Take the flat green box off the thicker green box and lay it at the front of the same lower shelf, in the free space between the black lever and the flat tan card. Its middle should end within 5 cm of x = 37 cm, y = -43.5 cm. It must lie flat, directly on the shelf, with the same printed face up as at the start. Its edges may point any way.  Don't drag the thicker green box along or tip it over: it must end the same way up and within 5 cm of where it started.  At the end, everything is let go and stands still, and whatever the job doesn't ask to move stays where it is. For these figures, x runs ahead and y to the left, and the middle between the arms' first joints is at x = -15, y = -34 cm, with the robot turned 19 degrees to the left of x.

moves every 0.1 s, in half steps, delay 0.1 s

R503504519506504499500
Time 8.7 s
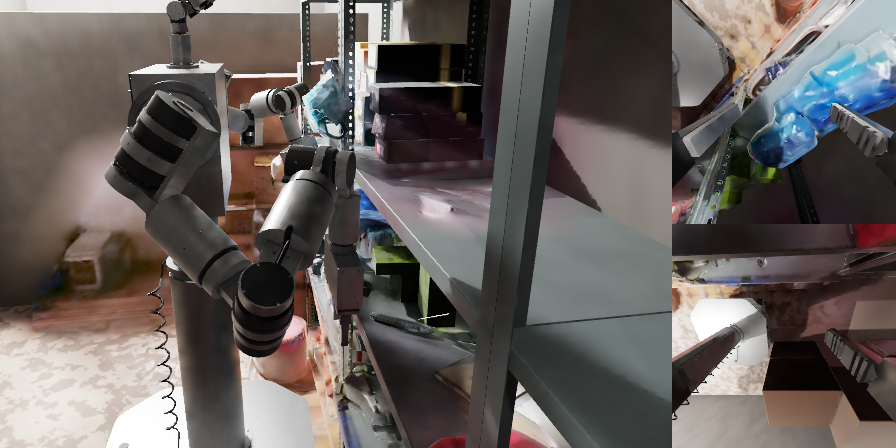C520 R501627463497600503516503401078e475582413 L480624683531595506550479584078e424568730

R506508541515506496500
R511514564525508493500e489506494
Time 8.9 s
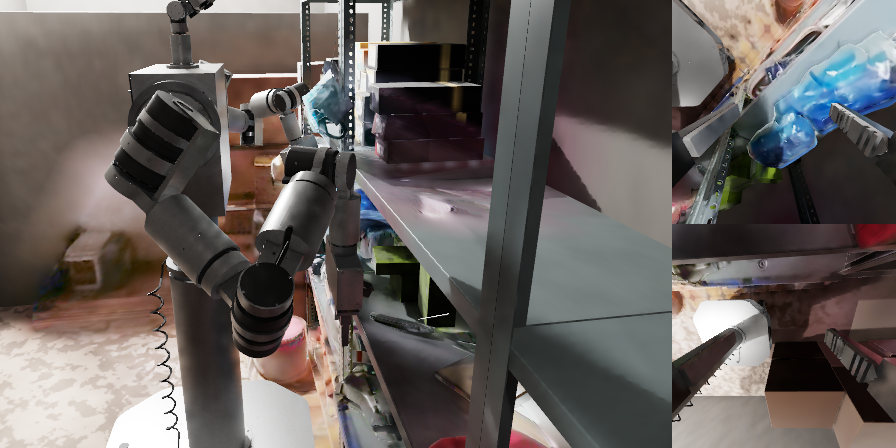C520 R501628465498600505513505401078e474583413 L480624683531595506550479584078e424568730

R513516583531512492500e482514496
R517520599538516491500
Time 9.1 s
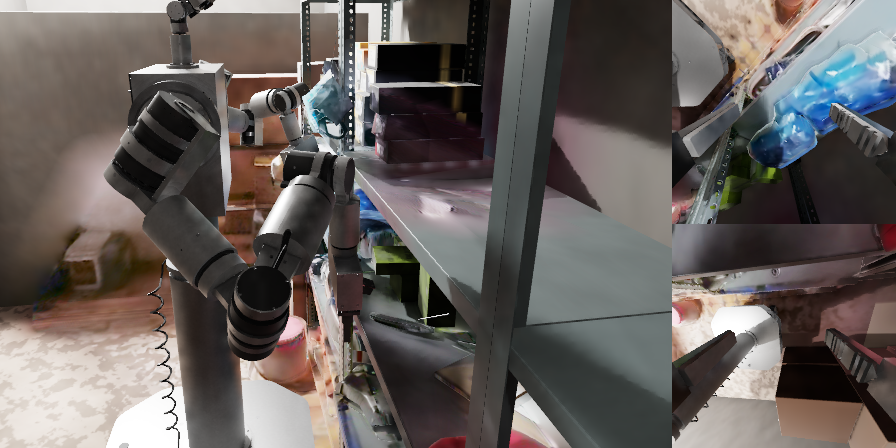C520 R503629472501599515510515402078e473584413 L480624683531595506550479584078e424568730

R519524614544516490500
R520524620546518490500
